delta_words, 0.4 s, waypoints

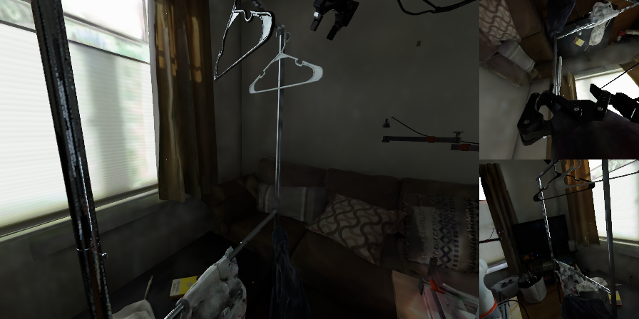R 252 -275 608, -35 81 47, -82 -2 -58, 89. Camera 802, 0 18 98, 100 1 0

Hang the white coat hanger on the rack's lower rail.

R right 2 up 16 away 45 tipaway 3 cw 4
